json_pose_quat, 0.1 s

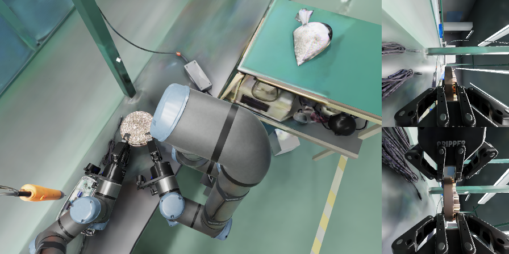R 317 -272 133, 75 -66 0, 0 1 100, 28. L 385 -232 133, 19 -98 0, 0 0 100, 28. Camera 49 -90 1073, 15 -29 -95, -89 -46 0
{"right": {"position": [0.317, -0.272, 0.133], "rotation": [0.646, 0.642, 0.293, 0.291], "gripper": 0.028}, "left": {"position": [0.385, -0.232, 0.133], "rotation": [0.705, 0.703, 0.069, 0.068], "gripper": 0.028}}

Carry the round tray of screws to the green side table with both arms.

{"right": {"position": [0.322, -0.291, 0.133], "rotation": [0.651, 0.647, 0.282, 0.280], "gripper": 0.000}, "left": {"position": [0.390, -0.254, 0.134], "rotation": [0.706, 0.704, 0.055, 0.053], "gripper": 0.000}}
